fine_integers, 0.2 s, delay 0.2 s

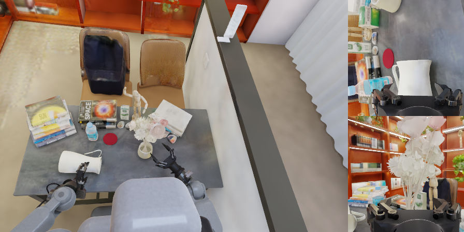R 459 -143 207, 78 63 -1, 63 -78 -1, 89. L 388 230 107, 66 -20 -73, -71 15 -68, 89. Camera -1 6 1342, 50 -20 -84, -10 -98 17
45868,-14280,20730,-18397,-6441,-18146,8940,38757,22989,10733,-16046,20253,-8419,8940

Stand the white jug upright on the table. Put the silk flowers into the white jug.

47236,-13607,20770,-18410,-6439,-18175,8940,39551,22816,9568,-16070,20251,-8408,8940
